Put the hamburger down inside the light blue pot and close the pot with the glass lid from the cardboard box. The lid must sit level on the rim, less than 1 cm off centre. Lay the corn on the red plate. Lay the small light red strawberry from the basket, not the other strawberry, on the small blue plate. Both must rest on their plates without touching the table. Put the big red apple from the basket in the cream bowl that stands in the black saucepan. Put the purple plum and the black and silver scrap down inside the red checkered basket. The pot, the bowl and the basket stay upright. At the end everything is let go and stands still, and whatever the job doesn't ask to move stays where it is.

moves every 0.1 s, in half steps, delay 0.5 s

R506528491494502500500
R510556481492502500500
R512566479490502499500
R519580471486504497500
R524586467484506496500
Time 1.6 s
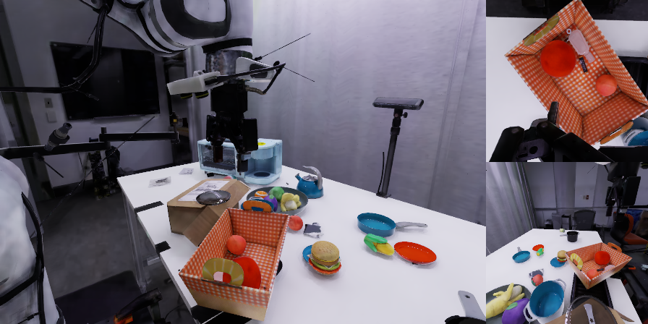C516 R492539367496600498440500580088e401450298

R524576470486506497500
R522578471486504497500
R522574471486504497500
R521570473487504496500
R517550480490504496500
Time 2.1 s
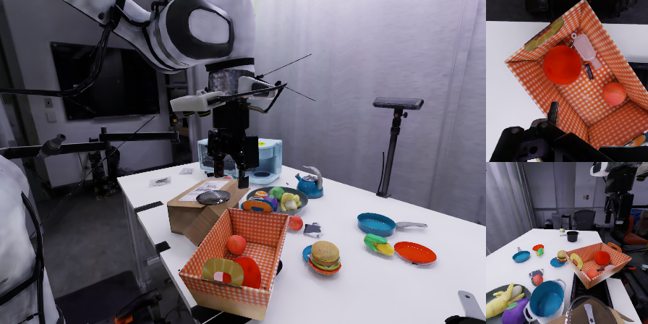C516 R492548365495600494440502580088e403449300

R515542484490502496500
R514536486491502494500
R513534487493502496500
R511532486493502496500
R511528486493502496500
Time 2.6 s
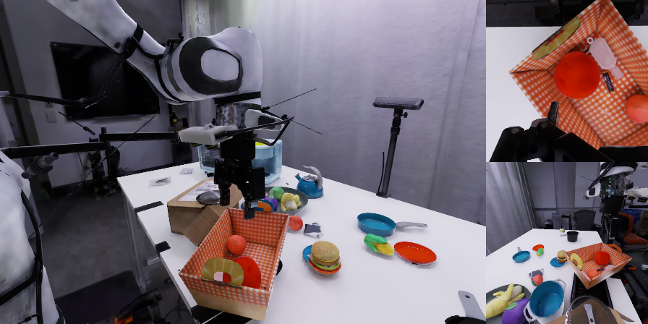C516 R495562360494599487442508581088e409447305

R511524489494502494500
R511520489496502496500
R510520490496502496500
R511520489496502496500
R510514490496502496500
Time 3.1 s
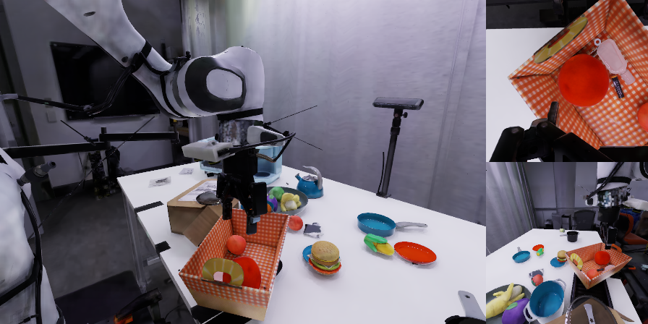C516 R496569358494598484443510581088e413447308

R510510493
R508504494
R508502494
R508500494
R508500494
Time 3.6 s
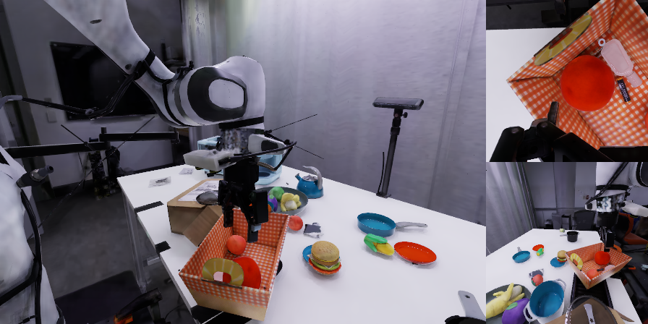C516 R496573357495598482443511582088e415447309

R507500496
R504502496
hold
hold
hold
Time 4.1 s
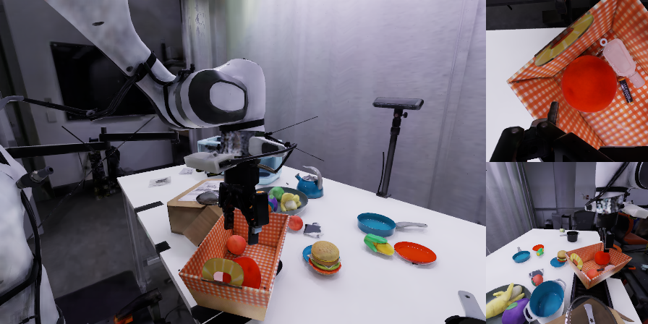C516 R497573357495598482444512582088e416447310

hold
hold
R499528496
R497552492
R497568489
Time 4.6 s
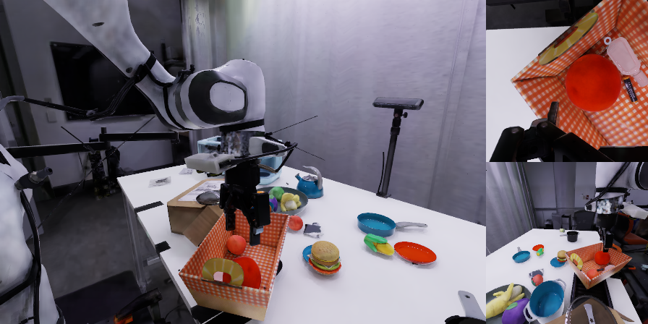C516 R497574356496598481444514582088e416447311

R496554490
R497548492
R501538493
R501534493
R501530493
R501526493
R501522493
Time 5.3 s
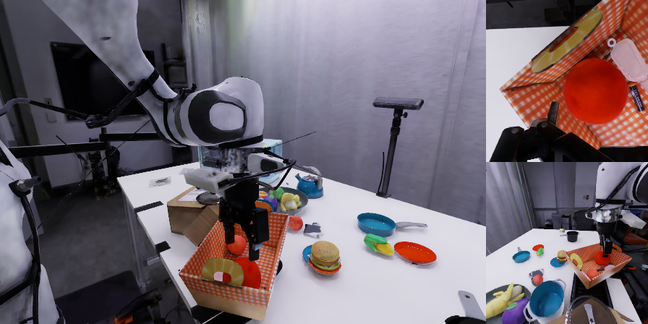C516 R496582355496598481444514582088e420447313

R501520493
R501520493
R501520493
R501514496
R501508496
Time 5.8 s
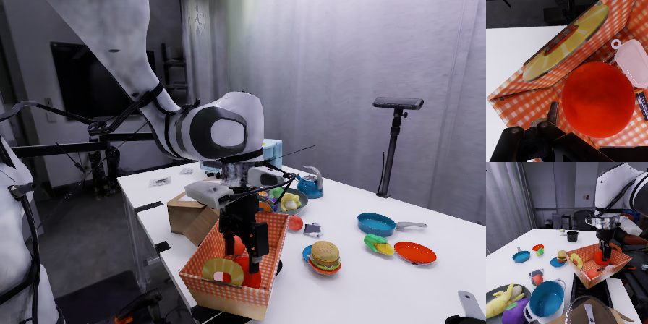C516 R496588354496598481444514582088e424447315

R503504497
R503500497
R503500497
R503500497
R503500497
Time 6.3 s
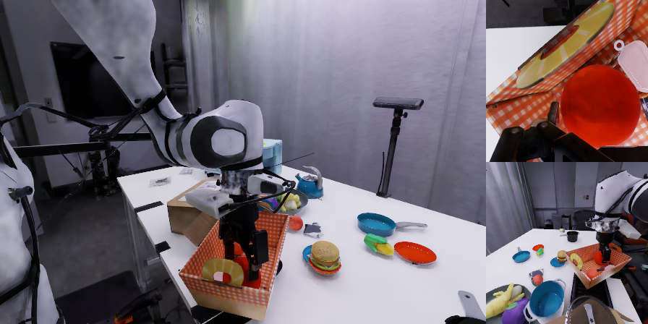C516 R496591353496598481444514581088e426447317

R503500497
R503500497
hold
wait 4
R499500501500498500460
R499500501500498500460
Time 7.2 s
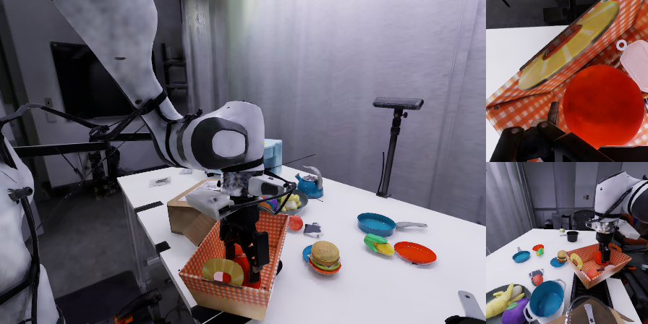C516 R496592353496598481444514582088e426447317

R499500501500498500460
R499500501500498500460
R499500501500500500460
R499500501500500500460
R499500501500500500460
hold
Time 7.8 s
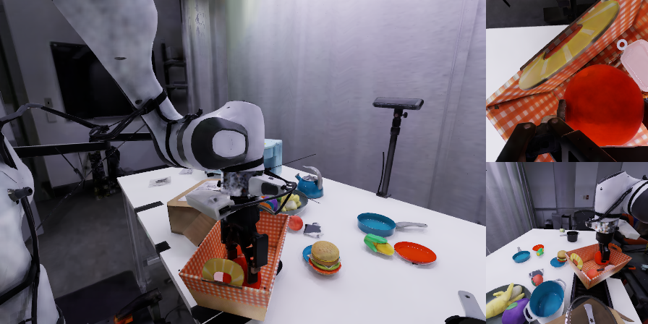C516 R497592353496598481444514582071e426447317

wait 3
R502454507
R506410514
R514380514500504500490
R521364510503506500490
R531376497506510500490
R538394484507510501490
R551420471507512504490
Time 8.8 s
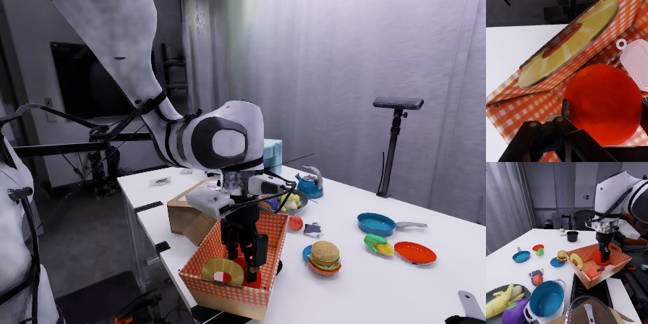C516 R497591353497598481444514581068e425447316

R563438464507514504490
R549460470506512506490
R556474468506512506490
R562486468506512506490
R574492464506514506490
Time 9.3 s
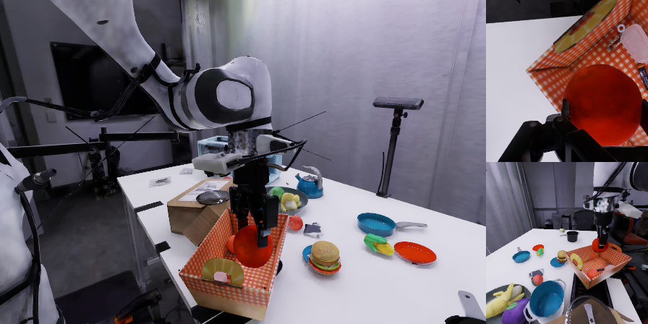C516 R504571354500598481447516583068e417447310

R586498461507514504490
R593500462507514504490
R597504463509514503490
R575504478509510503490
R576504479509510503490
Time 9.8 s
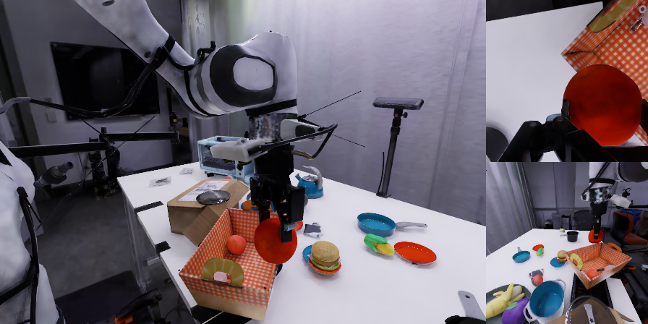C516 R515565347500599484454514588068e419447310

R579504476507510501490
R590502471508512500490
R573502476508510500490
R577504475510510501490
R582504473510510501490
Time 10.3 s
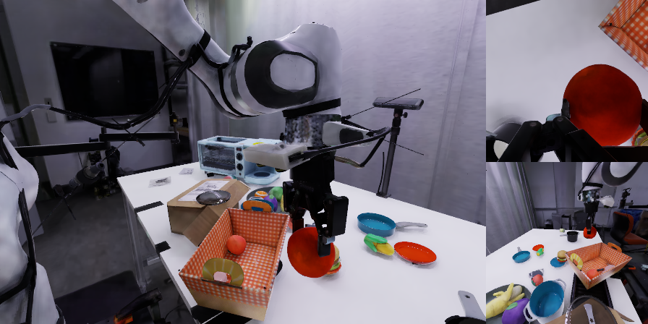C516 R529566338499599486462513592068e428447313

R593504468510512501490
R576502476508510500490
R580504475508510500490
R583504475508510500490
R594504469510512501490
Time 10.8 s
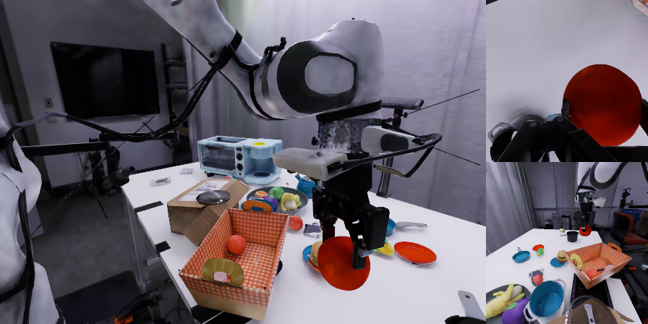C516 R541567332499599488469511594068e436449315

R576502476510508501490
R579504474510508501490
R580504472510510501490
R590504468510512501490
R572502475509508503490
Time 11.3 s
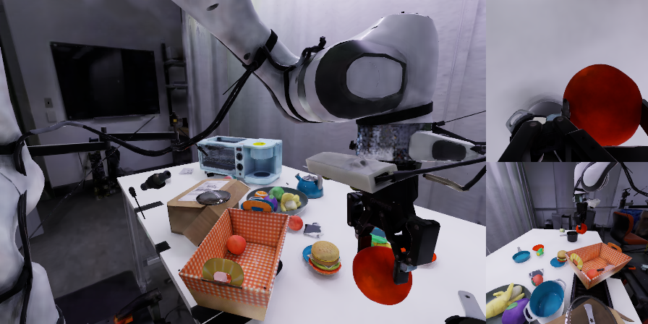C516 R553568326500600491476509597068e446452318

R575504475510508504490
R573506476510510504490
R573504476510510504490
R568504476510508504490
R549502487510504504490
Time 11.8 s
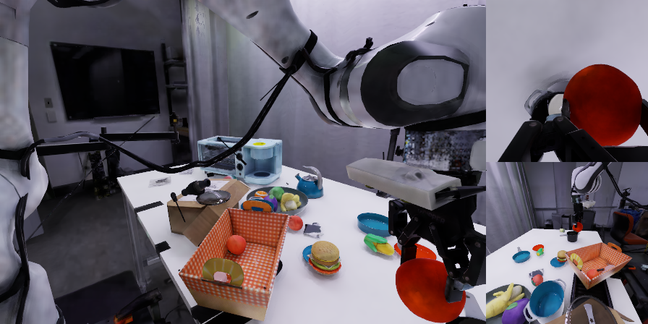C516 R567569319502600493483507598067e456456319

R541504492510504504490
R534506497510504504490
R531506497510502504490
R527506495509502506490
R525506497509502506490
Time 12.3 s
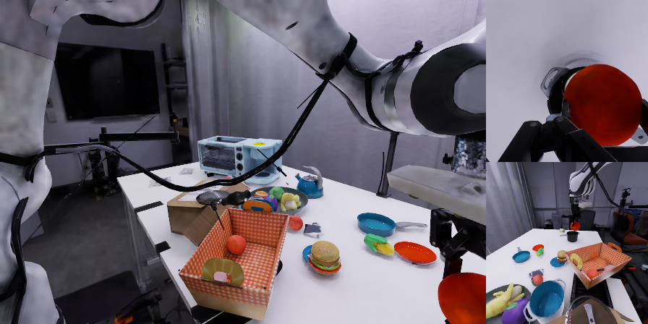C516 R578571314502600494489506599067e465462320

R524506498510502504490
R524504498510502504490
R521504498510502504490
R517502500510502504490
R511498503510500504490
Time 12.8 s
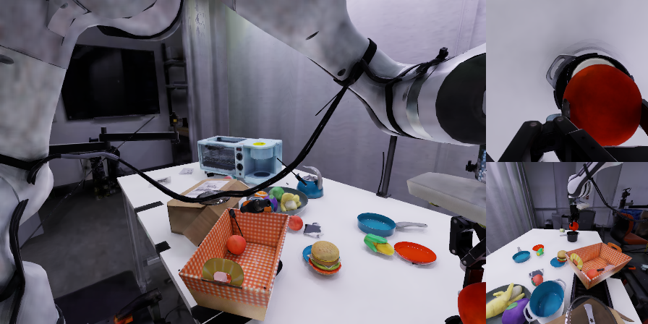C516 R583573311502600495491505599067e470466320

R509496506510500504490
R507494507510500504490
R504494507510500504490
R504494507510500504490
R504494504509498503490
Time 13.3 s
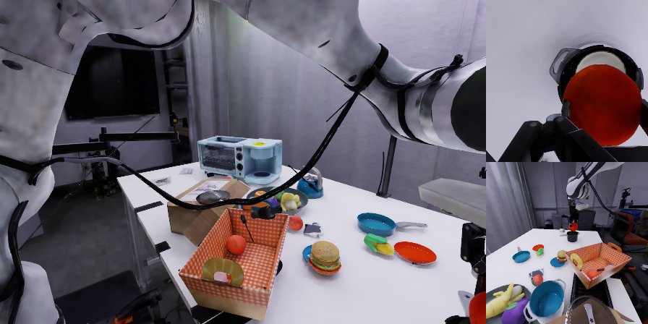C516 R586575310502600495493505600067e472468320

R504496504
R503500503
R501502504
R499502504
hold
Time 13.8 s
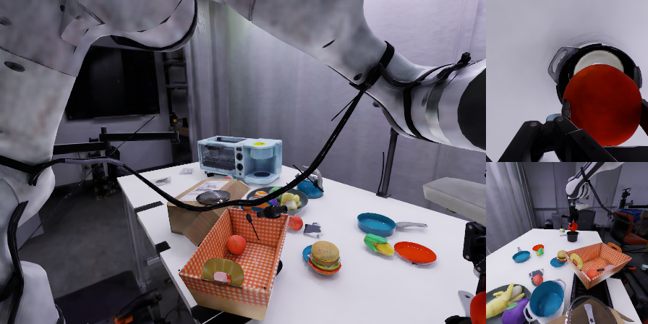C516 R587574310500600498493502600067e473469320

hold
hold
hold
R496526504
R493550510
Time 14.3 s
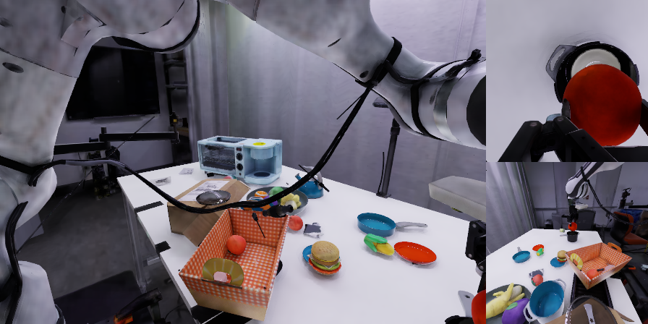C516 R587574311500600500492500600067e474470319

R493558513
R496566510
R499560507
R500550503
R500540503
R501532501
R501526501
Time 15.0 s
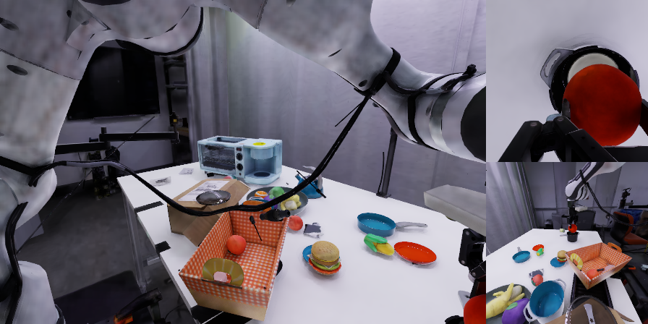C516 R586579312498600500492500600067e475471319

R501524501
R500524500
R499524501
R499522501
R499516501
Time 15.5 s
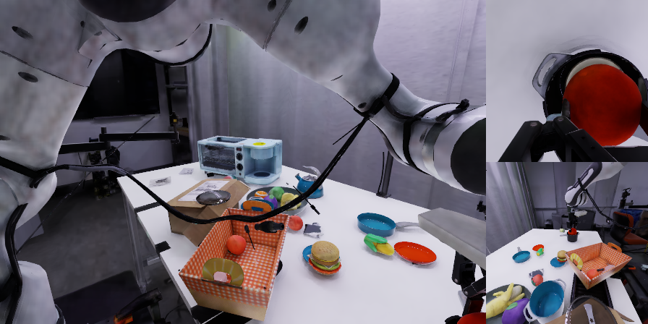C516 R586588313498600500492500600067e478474320

R500510500
R500506500
R500504500
R499504501
R496502501
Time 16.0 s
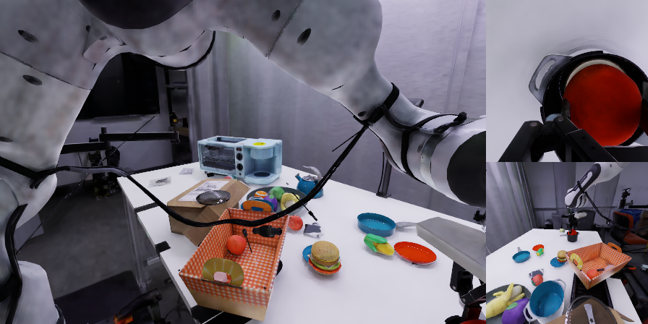C516 R586591313498600500492500600067e479475320

R496498501
R496496501
R496494501
R496494501
R497494500
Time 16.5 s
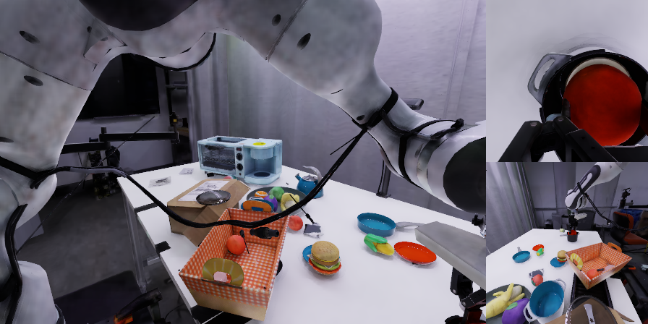C516 R587592313500600500493500600067e479475320

R497496500
hold
hold
hold
hold
